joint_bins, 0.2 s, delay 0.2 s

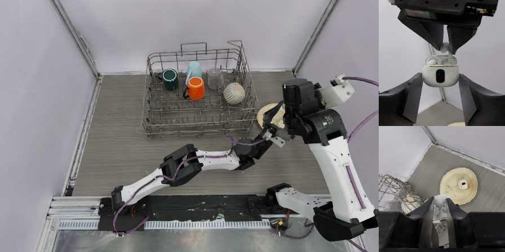R joints 19 61 86 -65 55 61, 257 -344 369, 70 -62 -37, -72 -56 -42, 20. L joints -74 148 116 75 -19 36, 256 -316 318, 50 -57 65, -57 -78 -24, 54. Camera -172 10 941, 51 2 -86, -1 -100 -3

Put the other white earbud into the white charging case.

128 128 129 128 128 128 43 128 128 128 128 128 128 124
